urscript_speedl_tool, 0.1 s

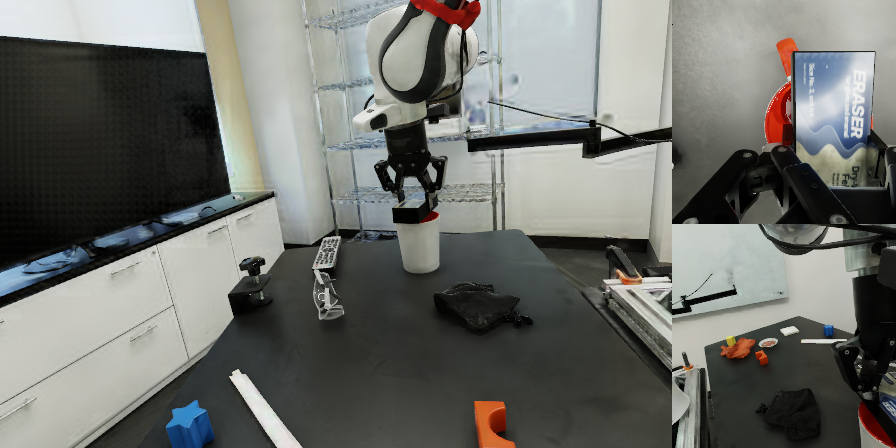R 129 207 758, 7 99 15, 87 1 -49, 51. Camera 344, -4 28 96, 99 15 0

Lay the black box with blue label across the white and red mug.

speedl(in_tool([-0.005, 0.000, 0.027, 0.00, 0.00, 0.00]), a=5)
rq_move(220)
